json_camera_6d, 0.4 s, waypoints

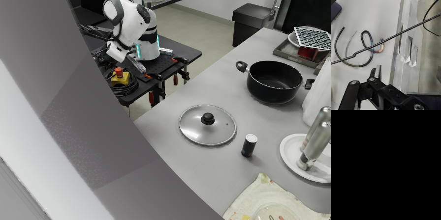R -299 -146 1041, -67 55 50, 49 -17 85, 82. Camera 783, 0 -75 -67
{"arm": {"position": [-0.299, -0.146, 1.041], "rotation": [-0.553, -0.819, 0.155, 0.493, -0.171, 0.853], "gripper": 0.082}}

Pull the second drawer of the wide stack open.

{"arm": {"position": [-0.340, -0.022, 1.150], "rotation": [-0.667, -0.739, 0.101, 0.516, -0.359, 0.778], "gripper": 0.025}}
